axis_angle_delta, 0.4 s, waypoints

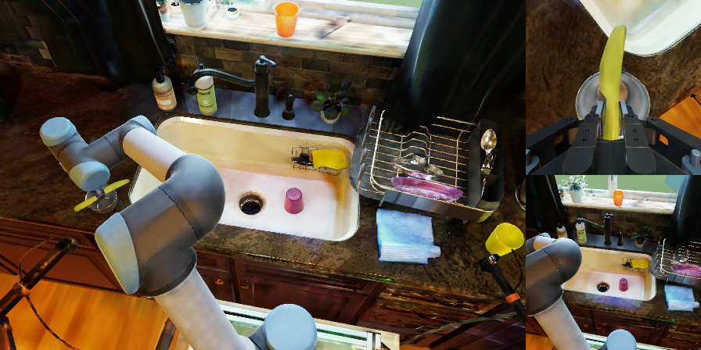R 316 609 79, 0 0 -100, -63 -77 0, 16. Camera -204 27 1118, 54 9 -84, 17 -99 0

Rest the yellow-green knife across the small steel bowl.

position: 0.0 0.0 -0.2; rotation: -0.63 0.51 0.58 0.2; gripper: 4.0
